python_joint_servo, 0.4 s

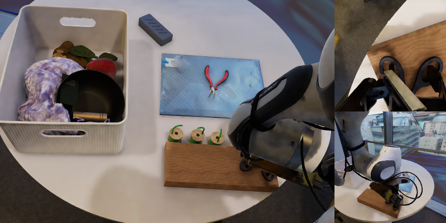R joints -21 10 0 -156 -3 166 1, 369 -137 47, -1 0 -100, 32 95 0, 49. Camera -26 190 847, 56 -9 -83, 3 -99 13
arm.servo_j([-0.364, 0.171, 0.001, -2.722, -0.047, 2.899, 0.012])
arm.gripper.move(0.049)

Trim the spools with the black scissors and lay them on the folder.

arm.servo_j([-0.361, 0.239, -0.003, -2.702, -0.053, 2.952, 0.017])
arm.gripper.move(0.072)
